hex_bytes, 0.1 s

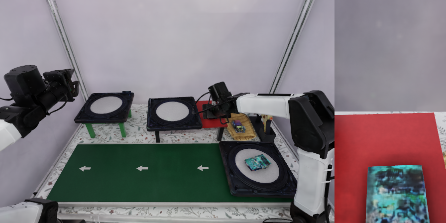R 214 525 673, -1 70 71, 100 0 2, 73. L -345 264 566, 9 2 100, 0 -100 2, 41. Camera 667, -1 60 80, 100 2 0

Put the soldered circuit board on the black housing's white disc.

8008008008008008004F080080080080080080088D
